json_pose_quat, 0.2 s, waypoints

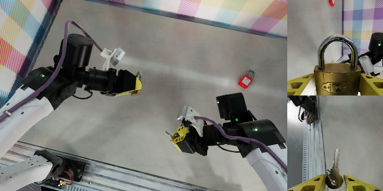R 188 -80 174, -24 76 -61, 85 -13 -51, 19. L 297 78 239, 17 -88 -44, -1 -45 89, 47. Camera 142 16 748, 26 6 -96, 23 -97 1
{"right": {"position": [0.188, -0.080, 0.174], "rotation": [0.426, -0.742, -0.503, -0.124], "gripper": 0.019}, "left": {"position": [0.297, 0.078, 0.239], "rotation": [0.524, 0.848, 0.039, 0.075], "gripper": 0.047}}

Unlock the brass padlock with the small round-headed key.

{"right": {"position": [0.182, -0.067, 0.207], "rotation": [0.500, -0.729, -0.438, -0.163], "gripper": 0.000}, "left": {"position": [0.275, 0.042, 0.303], "rotation": [0.623, 0.775, -0.006, 0.106], "gripper": 0.003}}
